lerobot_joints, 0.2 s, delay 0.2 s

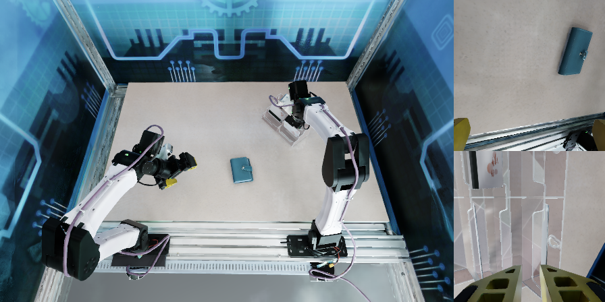R joints 9 111 87 -39 19 -40, 473 -287 118, 47 -25 -84, 57 -65 51, 14. L joints -19 65 47 -47 26 -47, 214 156 139, 21 -53 -82, 32 -76 57, 93. Camera -159 -6 953, 50 1 -87, 1 -100 -1
{"right_j1.pos": 8.9, "right_j2.pos": 111.3, "right_j3.pos": 87.2, "right_j4.pos": -38.6, "right_j5.pos": 19.2, "right_j6.pos": -40.1, "right_grip.pos": 15, "left_j1.pos": -18.6, "left_j2.pos": 64.6, "left_j3.pos": 46.6, "left_j4.pos": -47.3, "left_j5.pos": 26.3, "left_j6.pos": -47.5, "left_grip.pos": 99}

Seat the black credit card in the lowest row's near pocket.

{"right_j1.pos": 8.2, "right_j2.pos": 111.5, "right_j3.pos": 86.2, "right_j4.pos": -34.2, "right_j5.pos": 20.3, "right_j6.pos": -40.9, "right_grip.pos": 15, "left_j1.pos": -18.6, "left_j2.pos": 64.6, "left_j3.pos": 46.6, "left_j4.pos": -47.3, "left_j5.pos": 26.3, "left_j6.pos": -47.5, "left_grip.pos": 100}
